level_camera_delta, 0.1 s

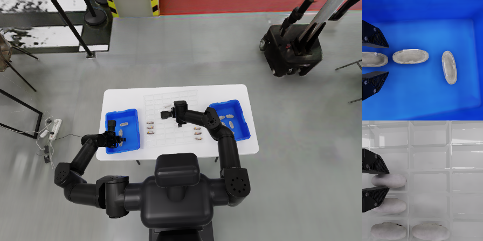R -15 1288 483, 0 100 -1, -10 1 99, 22. L -449 1305 363, -1 97 25, 100 -1 5, 41. Camera 1328, 0 93 37, 100 0 0

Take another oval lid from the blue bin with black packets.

R500500500500500500478 L500500500500500500498
